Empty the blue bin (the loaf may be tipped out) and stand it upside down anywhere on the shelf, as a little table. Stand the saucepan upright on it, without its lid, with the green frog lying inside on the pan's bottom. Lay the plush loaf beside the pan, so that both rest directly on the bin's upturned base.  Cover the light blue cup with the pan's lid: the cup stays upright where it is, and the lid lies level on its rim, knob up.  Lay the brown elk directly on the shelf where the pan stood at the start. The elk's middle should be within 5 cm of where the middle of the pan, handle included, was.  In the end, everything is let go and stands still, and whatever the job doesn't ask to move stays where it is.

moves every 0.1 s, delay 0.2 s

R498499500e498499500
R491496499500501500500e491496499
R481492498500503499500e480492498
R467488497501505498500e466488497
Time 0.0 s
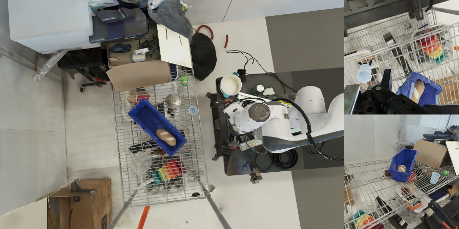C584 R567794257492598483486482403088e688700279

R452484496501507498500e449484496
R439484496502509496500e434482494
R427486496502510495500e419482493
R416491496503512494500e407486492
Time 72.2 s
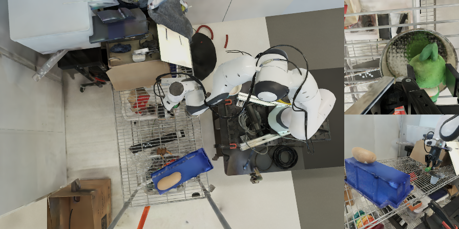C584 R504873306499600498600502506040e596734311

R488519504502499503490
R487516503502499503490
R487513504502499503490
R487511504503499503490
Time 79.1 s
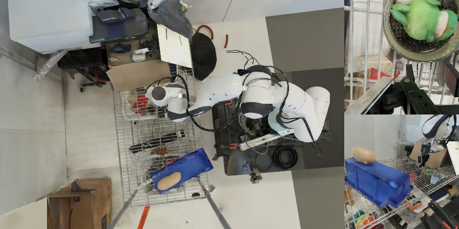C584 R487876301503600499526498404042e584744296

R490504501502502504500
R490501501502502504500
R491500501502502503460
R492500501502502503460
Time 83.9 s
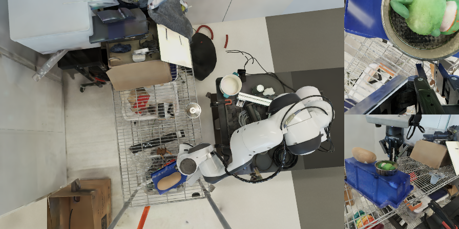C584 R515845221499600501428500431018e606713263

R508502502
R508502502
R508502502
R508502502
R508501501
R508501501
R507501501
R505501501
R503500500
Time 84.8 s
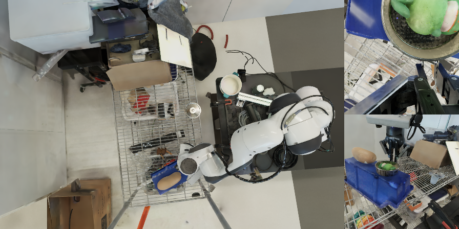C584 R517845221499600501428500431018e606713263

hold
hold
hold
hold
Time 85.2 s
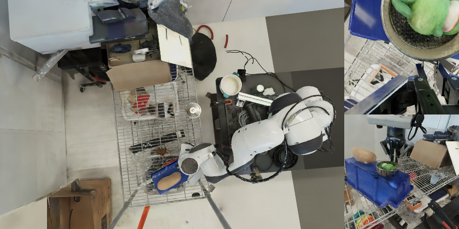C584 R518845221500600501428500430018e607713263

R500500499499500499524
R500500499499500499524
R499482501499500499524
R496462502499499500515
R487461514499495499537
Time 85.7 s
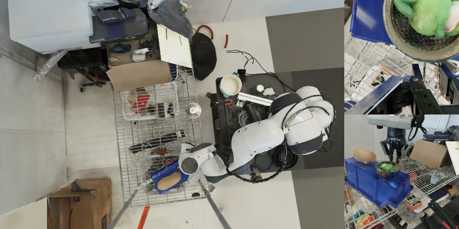C584 R519846221500600501428501431031e607712263

R479465527499492498532
R475476533499492498529
R467496525498489496519
R462512514497485495509
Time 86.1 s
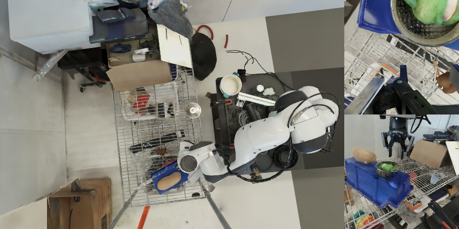C584 R517838225501600500430501428059e609711264

R460520502497484494500
R455528496496483494500
R451531493496483493500
R451529494495483494500
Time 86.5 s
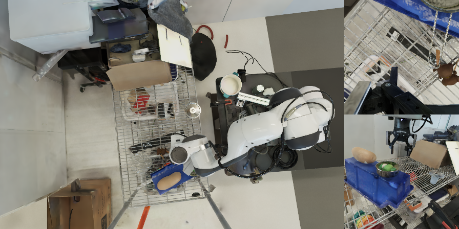C584 R510840232505600499440502420074e604714267

R449529495495483494500
R449528496496483494500
R451526497496484495500
R459519498497488496500
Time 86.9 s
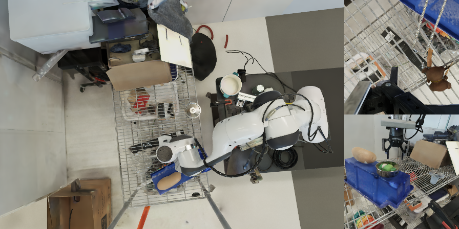C584 R500849230512599497455503411073e593726266

R462516500498490497500
R466513502498491498500
R468511503499492498500
R471510504499493499500
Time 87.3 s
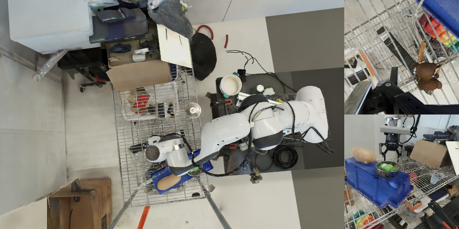C584 R492856229517598495466501406073e585739266

R473508504500494499500
R476507505500494499500
R478506505501495499500
R479506505501495500500
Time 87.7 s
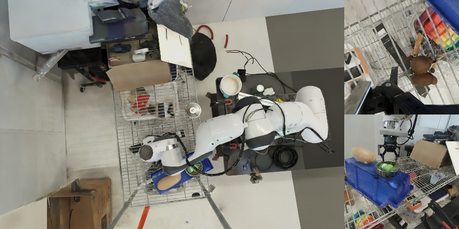C584 R488859228519598494472500404073e581747265

R479506505501495500500
R481505505501496500500
R484502505501497501500
R486501506
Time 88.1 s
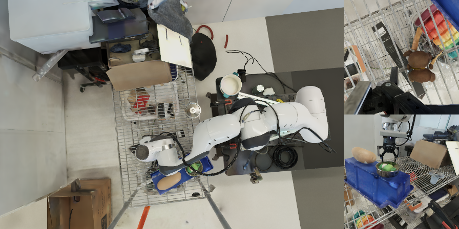C584 R485861228521598494476499403073e579753264

R489499507
R490498507
R491497507
R491497506
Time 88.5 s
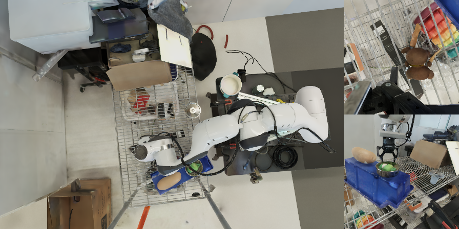C584 R483862228521598494478499402073e579757264

R492497504
R494498502
R497499501
hold
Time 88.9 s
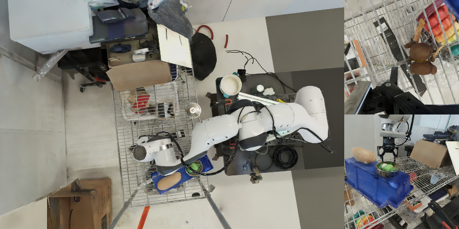C584 R482862229521598496479500402073e578758264

hold
hold
hold
hold
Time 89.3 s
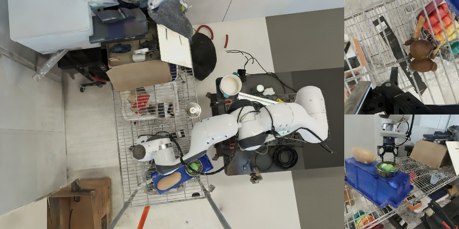C584 R481862230520598495479500402073e578760264

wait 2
R505514499
R508528498
R508528497
R506533497
R504534496
R503531496
R502529496
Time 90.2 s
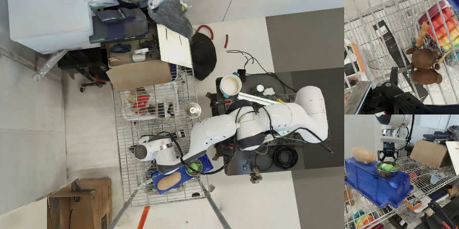C584 R484869229523597496479500402073e577762264

R502527497
R501525497
R500518498
R498511499
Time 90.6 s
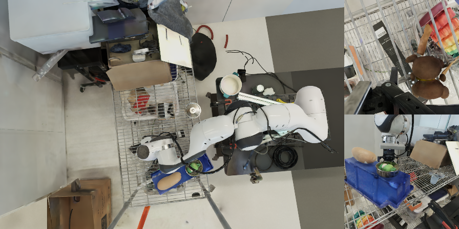C584 R486877228523597495479500402073e577765264

R497506499
R496503500
R496502500501501502460
R496502500501501502460
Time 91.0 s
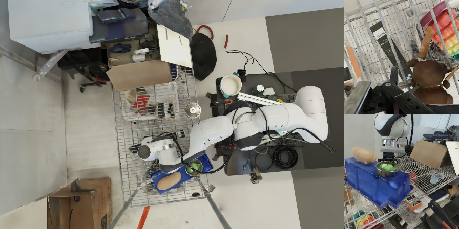C584 R486881228523597495479500402073e577767264

R497502500501501502460
R498502500501501502460
R498488504501501501460
R498474508501501500460
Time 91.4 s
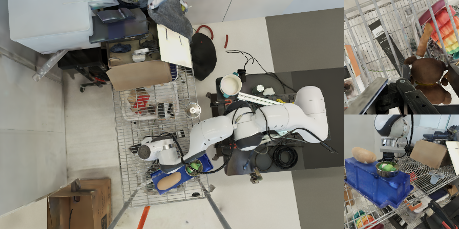C584 R485881228521598495479499402045e577766264

R500471523501500500463
R504471536501500499464
R509476548500500498464
R511483539500499498464
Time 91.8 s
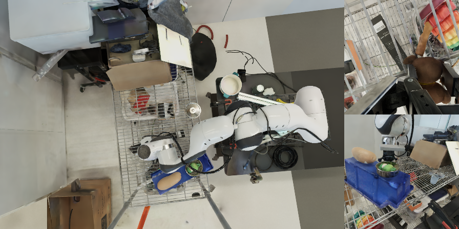C584 R483877230519598496478500402036e577764264

R512488540
R513491540
R513492544
R512492536
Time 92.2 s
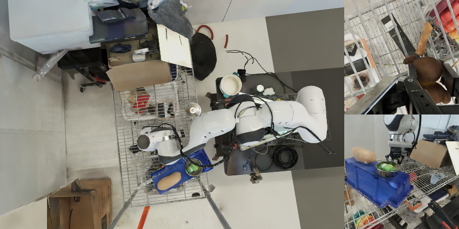C584 R484874242519598496476501403036e577758270

R512491539
R512490540
R512490545
R511491536
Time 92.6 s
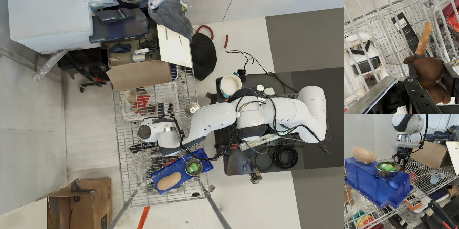C584 R485874254520598497476501403036e578754275

R511491537
R511491539
R511491543
R509491535
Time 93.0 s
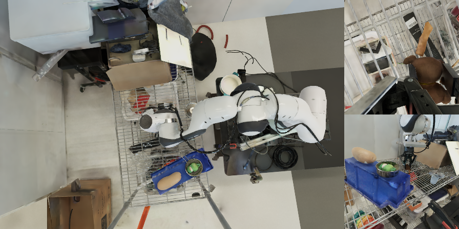C584 R487873266520598497476501403036e579751280

R509491537
R509491538
R510491543
R509492535
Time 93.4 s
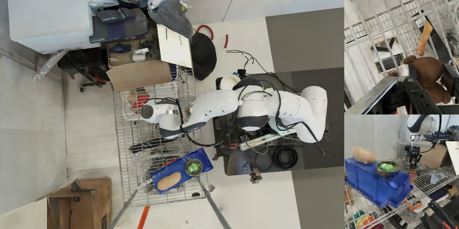C584 R488873278520598497476501403036e580749285

R509492536
R509492538
R509492542
R508492534
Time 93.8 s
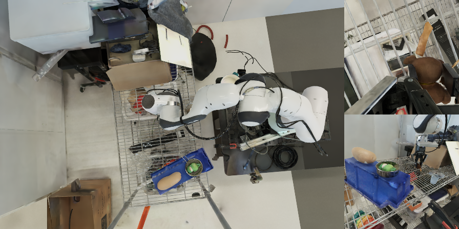C584 R489872290520598497476502403036e581748290

R507498530
R507502525
R506506521498498499490
R504507518
